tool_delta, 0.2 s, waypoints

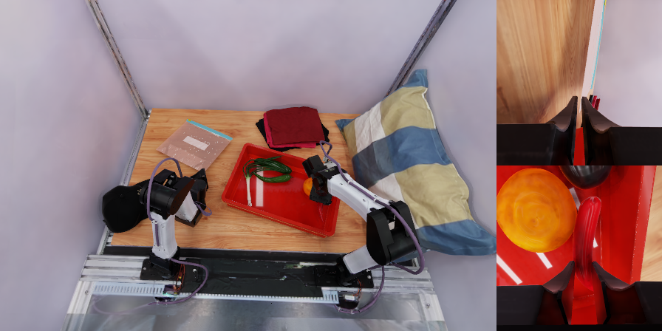R 292 928 421, 32 90 31, 89 -17 -41, 21. L -190 956 564, -26 30 92, -5 -95 30, 6. Camera 995, 1 85 53, 100 -1 0

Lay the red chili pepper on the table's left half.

R506502470499501500479 L500517493491501497494
